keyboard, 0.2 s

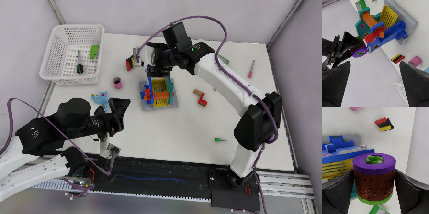R -12 603 505, -64 66 40, -3 -54 84, 68. L -126 598 298, 73 55 41, -56 82 -10, 85. Camera 829, 1 89 46, 100 -1 0

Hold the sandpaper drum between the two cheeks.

R> a1 x41
